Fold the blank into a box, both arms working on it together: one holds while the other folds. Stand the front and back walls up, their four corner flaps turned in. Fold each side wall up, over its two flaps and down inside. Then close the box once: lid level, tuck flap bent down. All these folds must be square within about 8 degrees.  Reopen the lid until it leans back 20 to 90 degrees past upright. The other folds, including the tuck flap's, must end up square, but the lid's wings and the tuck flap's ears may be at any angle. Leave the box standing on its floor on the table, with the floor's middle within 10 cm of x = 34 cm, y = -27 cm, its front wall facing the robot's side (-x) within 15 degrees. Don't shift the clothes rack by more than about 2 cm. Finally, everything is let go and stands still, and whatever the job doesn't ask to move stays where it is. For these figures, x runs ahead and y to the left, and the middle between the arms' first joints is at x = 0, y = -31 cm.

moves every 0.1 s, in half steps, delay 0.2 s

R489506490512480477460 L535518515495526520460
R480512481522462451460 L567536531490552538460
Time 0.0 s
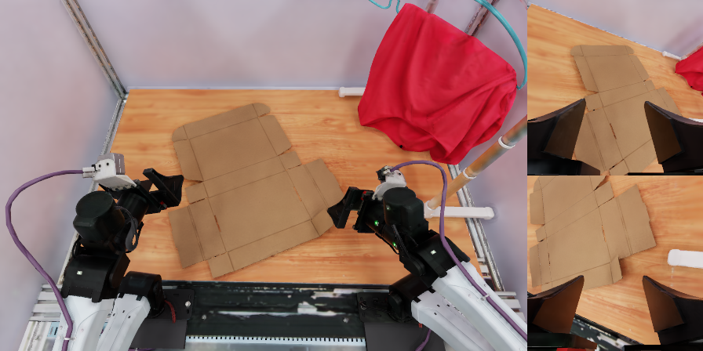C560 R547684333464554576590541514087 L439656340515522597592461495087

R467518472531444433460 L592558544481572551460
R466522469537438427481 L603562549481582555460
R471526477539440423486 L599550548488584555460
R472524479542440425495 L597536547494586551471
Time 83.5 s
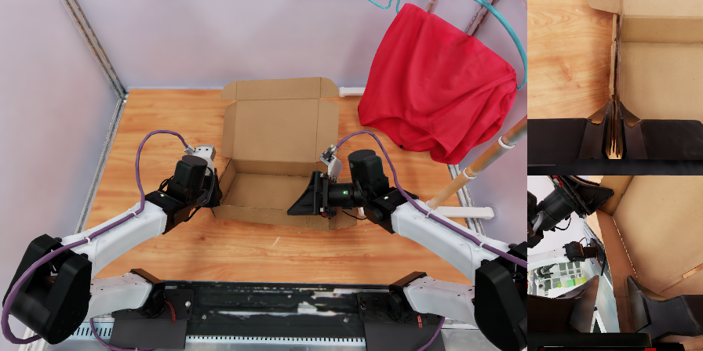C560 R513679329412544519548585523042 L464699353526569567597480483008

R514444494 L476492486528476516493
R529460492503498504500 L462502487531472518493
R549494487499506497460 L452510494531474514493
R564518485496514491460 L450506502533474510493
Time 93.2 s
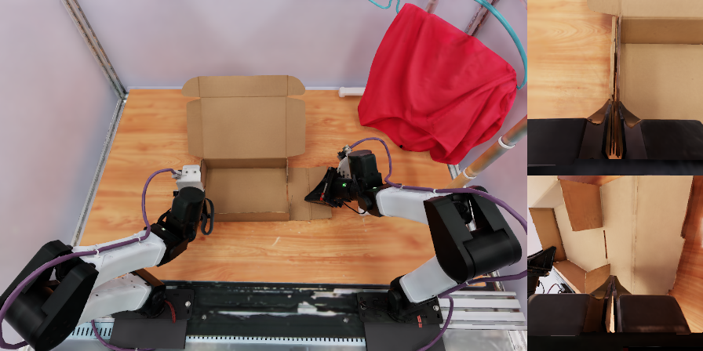C560 R526706352436563543569572498000 L448704352496549587600501503008

R503490499504496502500 L502512492
R503490499504496502500 L502512492
R503488499504496502500 L502512492
R503490499504496502500 L502512492
R503490499504496502500 L502512492
R501494498 L502512492
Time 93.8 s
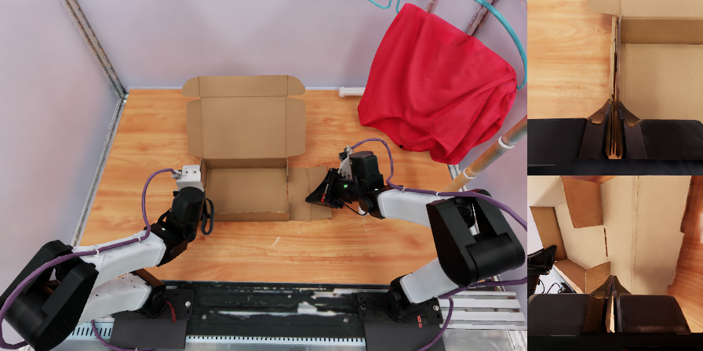C560 R527706351436563543569572498000 L448704352496549587600501503008

L502512492
L502512492
L502512492
L502512492
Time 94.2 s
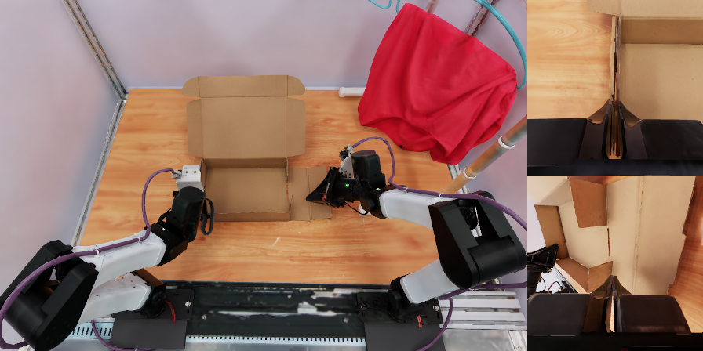C560 R527704351434561544568573501000 L448704352496549587600501503008

L502512492
L502512492
L502512492
L502512492
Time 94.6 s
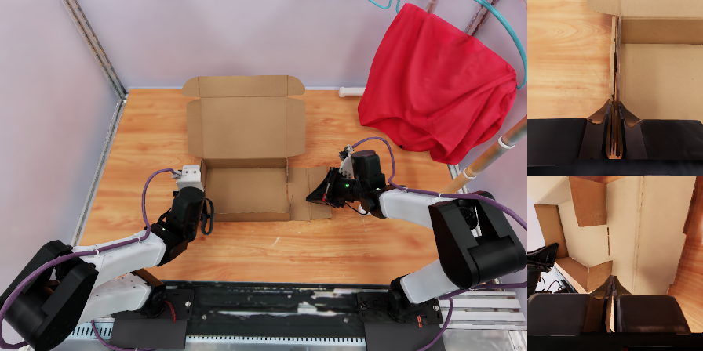C560 R527704351434561543569573501000 L448704352496549587600501503008

L502512492
R477506497 L502512492
R453512492500504500500 L502512492
R434516489 L502512492
R421520487500504500500 L502512492
R439520496498506499500 L502512492
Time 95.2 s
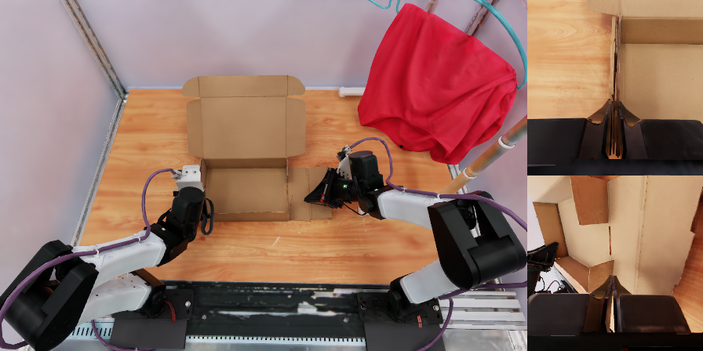C560 R524704350434562543569573502000 L448704352497549587600501503008

R459516506498508499500 L502512492
R477510506498506499500 L502512492
R484508501498500499500 L502512492
R517498506497496501500 L502512492
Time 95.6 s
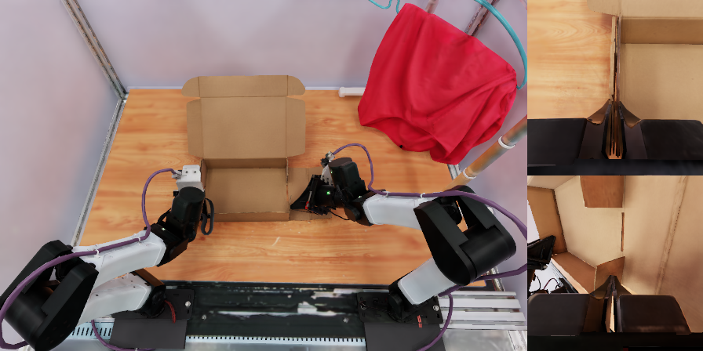C560 R516707346433563540570572503000 L448704352497549587600501503008

R546488512495494502500 L502512492
R556486513495494502500 L502512492
R570480517495492502500 L502512492
R567472514498486504500 L502512492
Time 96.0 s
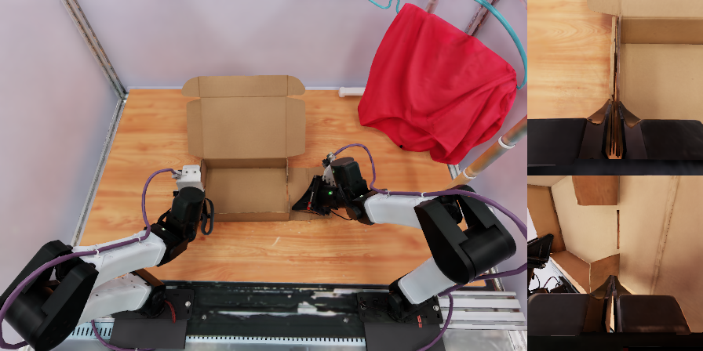C560 R519708346434564538570572500000 L448704352497549587600501503008

R557472511500484504500 L502512492
R564478510500484504500 L504512491496504498493
R567484505498482504500 L507512490496506496493
R561488504498482504500 L507512490496506496493
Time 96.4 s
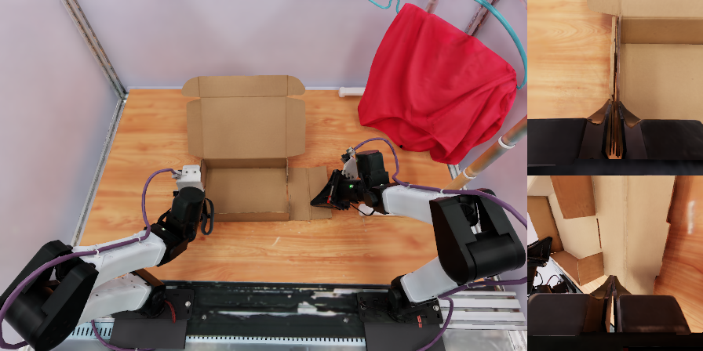C560 R531706349433565536569572498000 L448704352497549587600501503008

R565492513500486504500 L507512490496506491493
R565502517500488504500 L504512491496504487493
R564510519498490504500 L502512492496504485493
R545530514496494503500 L498512490496504480493
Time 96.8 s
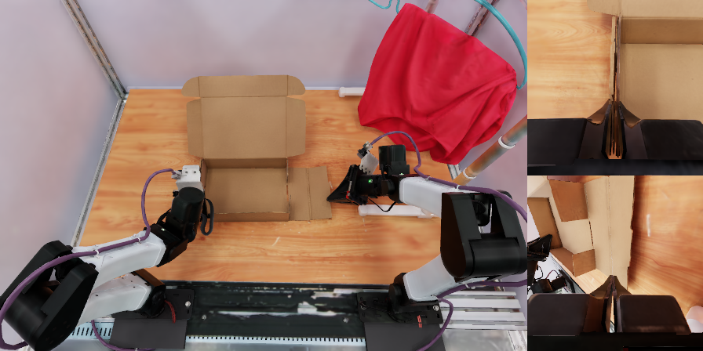C560 R543704351432564535569573501000 L448704352497549587600501503008

R519546503496492503500 L496514491497502479493
R493546496496494504500 L496514491496500482493
R481538497497494505500 L498514490495500488493
R464522495498496504500 L500514491494502495493
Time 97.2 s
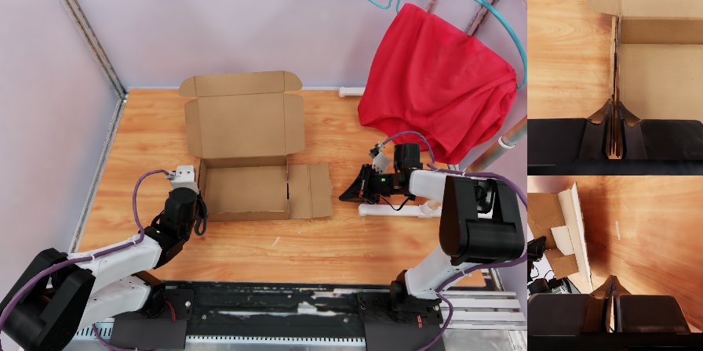C560 R551709353432565534569573499000 L448704352502548588600493502008

R450514493497496505500 L501514489495502497493
R444506487493496505500 L501514489495500497493
R452500485489500504500 L501514489495500497493
R466490492492504503500 L501514489495500497493
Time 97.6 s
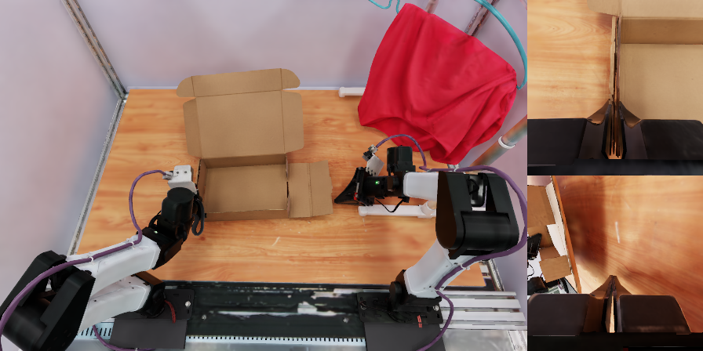C560 R547711353430564532568573502000 L447704352503548587600491502008

R477484497494504499500 L501514489495500497493
R483478503 L500514491495500497493
R487478504498504499500 L501514489495500497493
R488480505 L501514489495500497493
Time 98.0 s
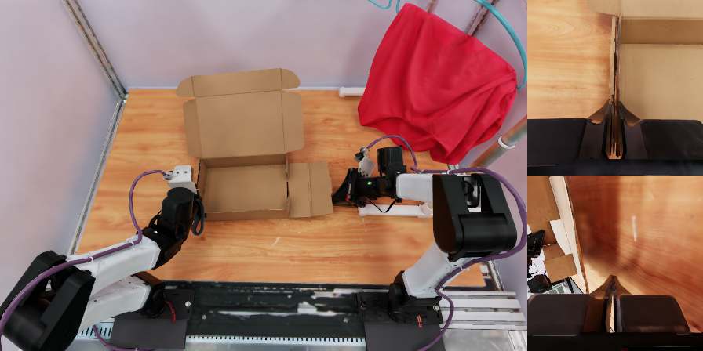C560 R542710351429564529567574501000 L447704352503548587600491502008

R488480505498504499500 L501514489
R487478507 L501514489495500497493
R487478507 L501514489495500497493
R489482508 L501514489495500497493
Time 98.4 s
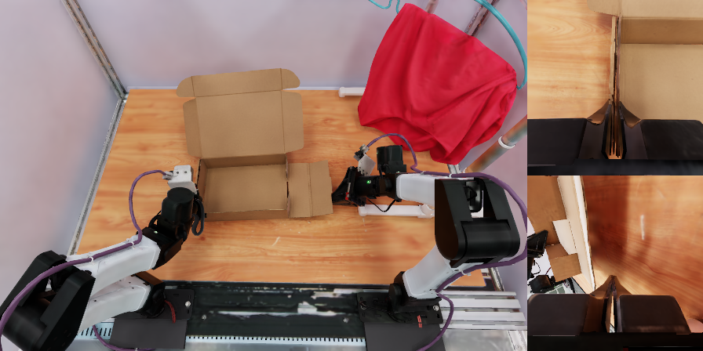C560 R541708351429564530567574501000 L447704352503548587600491502008

R493486510 L501514489495500497493
R493490510 L501514489495500497493
R495490511 L501514489495500497493
R494490513 L501514489495500497493
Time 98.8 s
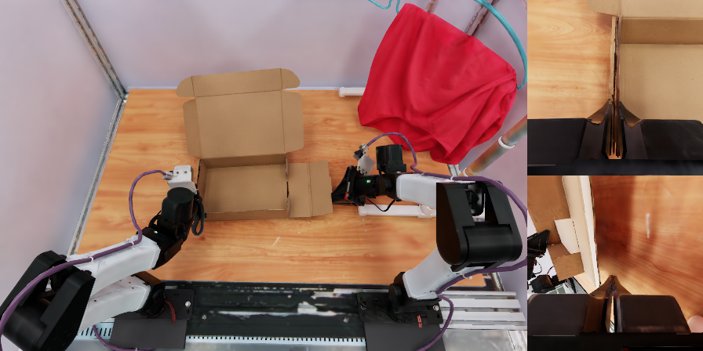C560 R541707350429564530567574501000 L447704352503548587600490502008

R494488513 L501514489
R494490513 L501514489495500497493
R496492509 L501514489495500497493
R498498504 L501514489495500497493
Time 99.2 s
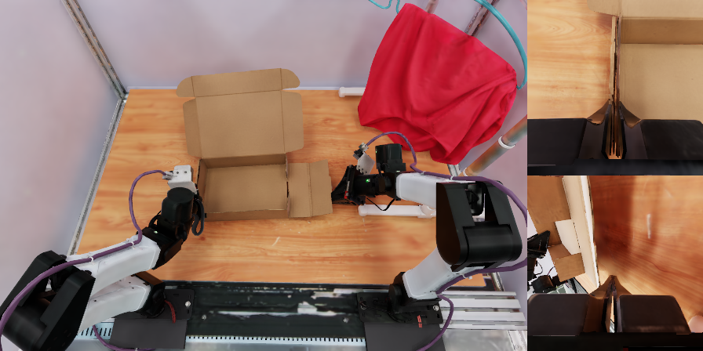C560 R540706351430564530568574500000 L447704352503548587600490502008

L500514491
L501514489495500497493
L501514489
L501514489495500497493
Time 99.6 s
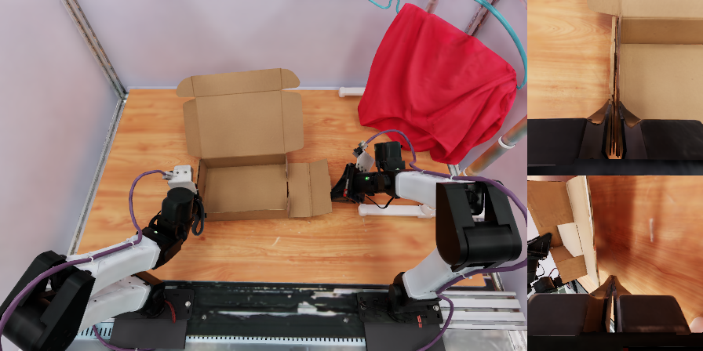C560 R540705352430565530568574499000 L447704352503548587600490502008

R487510504504498500500 L501514489495500497493
R475520510506500501500 L501514489
R470538507 L501514489495500497493
R472560502500504500500 L501514489495500497493
R470564494494506499500 L501514489495500497493
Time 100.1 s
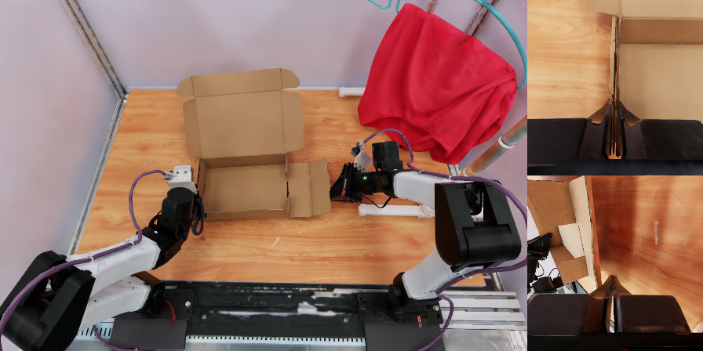C560 R537705353430564531568574502000 L447704352503548588600490502008

R462554486492506498500 L501514489495502497493
R453532487496502500500 L498514490494500499493
R449520486 L494514490496498500493
R469516486496502500500 L496514489495498506493
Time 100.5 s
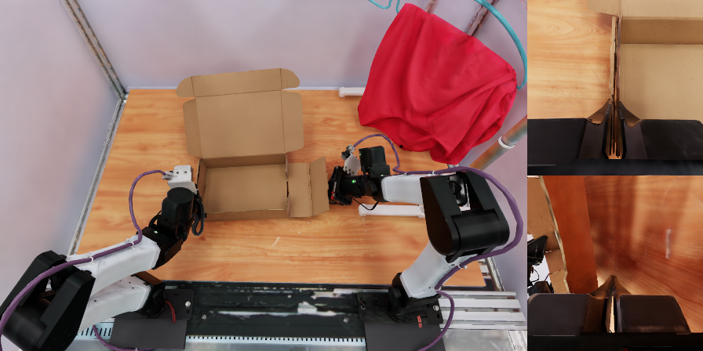C560 R531711353430564531568574501000 L447704352503548588600490502008

R484512487492504498500 L498514490494498513493
R488498487492504498500 L504514491494500517493
R488482492494504499500 L506514492494500521493
R477468493 L506512492494500517493
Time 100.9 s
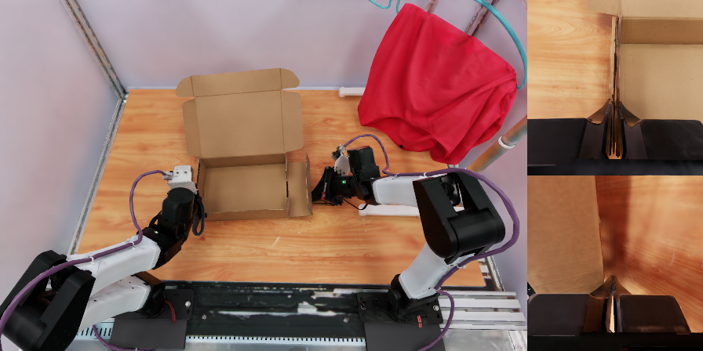C560 R526710352430564531568574501000 L447704352502548588600492503008

R469456500 L504510493495500511493
R462456505504502502500 L501510494493500505493
R462464505 L502514492490502502493
R463478502 L503516490490502502493
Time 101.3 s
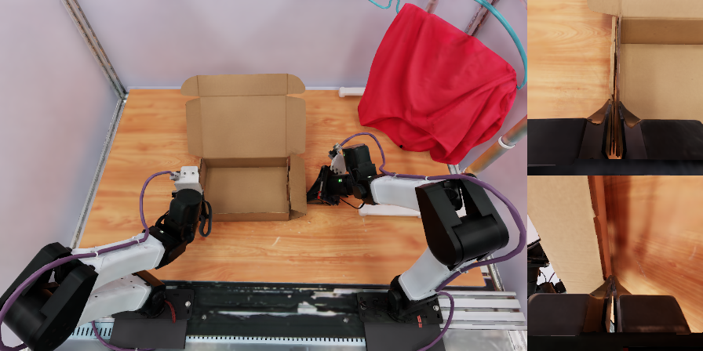C560 R522706351430565530568573500000 L448704352498547588600500503008

R466484501500502500500 L503516490490502502493
R481496493496500498500 L503516490490502502493
R496506485491498496500 L502516492490502502493
R530472502496506491500 L503516490490502502493
